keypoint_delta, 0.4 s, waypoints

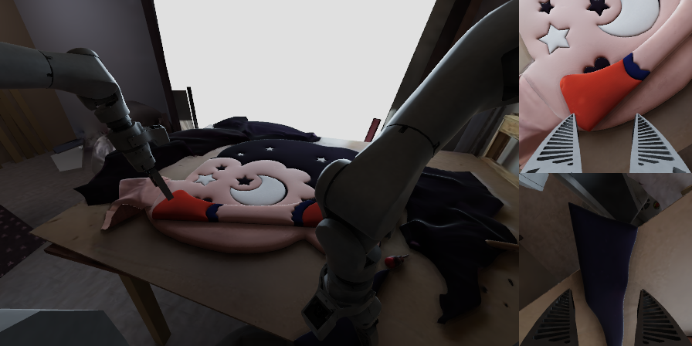R 195 533 236, 21 97 10, -56 3 83, 111. L -327 408 587, 17 97 16, 69 0 -73, 97. Base. Camera 570, 0 50 86, 100 0 0

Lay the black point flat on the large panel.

R499512498476501532521500465 L500500500503500496497501503 B500500500
